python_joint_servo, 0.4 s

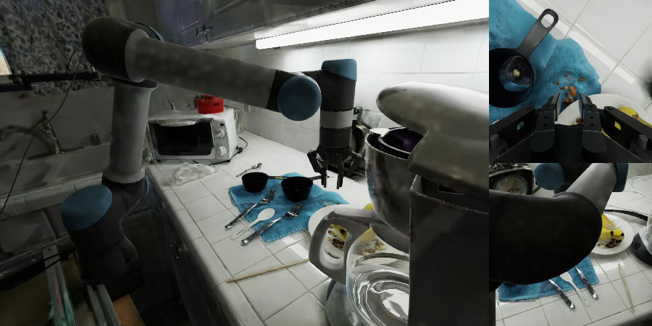R joints -221 -69 86 -107 -90 -73, 566 -308 86, 0 0 -100, 54 -84 0, 26. Camera 68 -681 402, 48 79 -39, 83 -55 -8
arm.servo_j([-3.849, -1.203, 1.496, -1.871, -1.572, -1.276])
arm.gripper.move(0.026)

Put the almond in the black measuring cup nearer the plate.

arm.servo_j([-3.850, -1.195, 1.504, -1.882, -1.572, -1.278])
